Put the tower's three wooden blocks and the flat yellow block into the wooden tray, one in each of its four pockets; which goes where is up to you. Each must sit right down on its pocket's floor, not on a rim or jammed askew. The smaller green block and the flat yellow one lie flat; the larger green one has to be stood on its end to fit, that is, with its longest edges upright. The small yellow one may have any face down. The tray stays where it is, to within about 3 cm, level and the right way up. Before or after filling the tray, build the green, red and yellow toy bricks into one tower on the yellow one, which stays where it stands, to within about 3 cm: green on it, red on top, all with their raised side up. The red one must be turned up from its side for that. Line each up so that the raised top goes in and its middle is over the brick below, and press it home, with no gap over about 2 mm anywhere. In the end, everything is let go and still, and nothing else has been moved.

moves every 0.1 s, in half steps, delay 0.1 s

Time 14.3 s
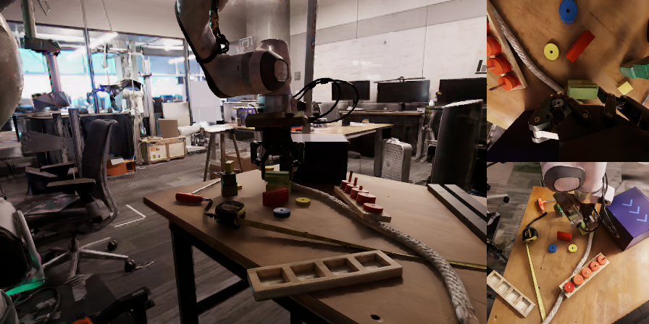C513 R520558447499600498404500527064e463441356

R507504504
R507504504
R507504504
R507506504
R507506504
R504504502
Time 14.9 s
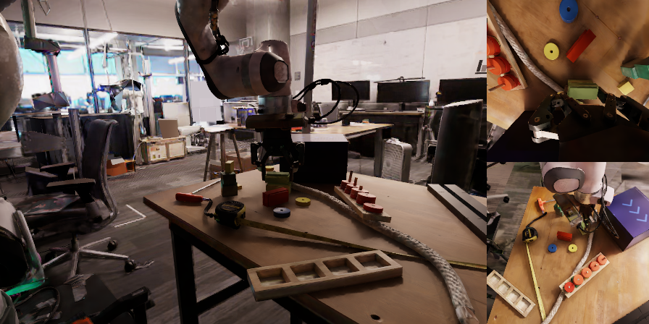C513 R521559447500600499404500527064e463441356

R503502504
R503502504
R503502504
R501502503
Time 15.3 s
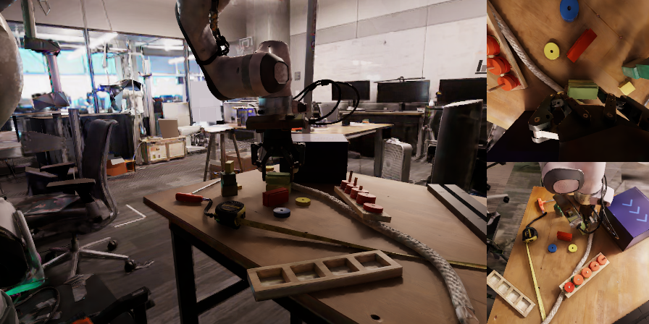C513 R521559447500600500404500527064e463441356

R502504501
hold
hold
hold
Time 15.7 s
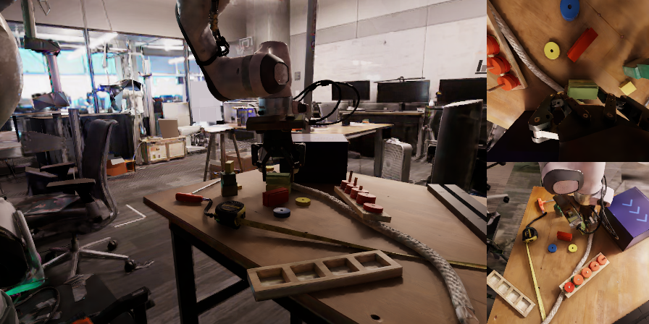C513 R521559447500600500404500527064e463441356

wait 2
R499502502
hold
R499504502
R499504502
R499504502
R499504502
R499506502
R500514500
R499520497497498501490
R498532495
R495542493
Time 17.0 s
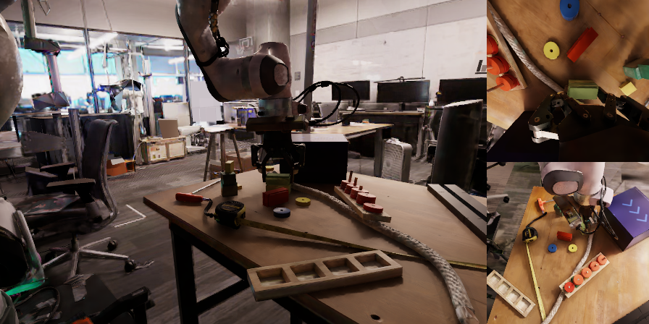C513 R521560447500600500404500526064e463441356

R494556490495500502490
R492568485494500503490
R493562487494500503490
R493560487494500503490
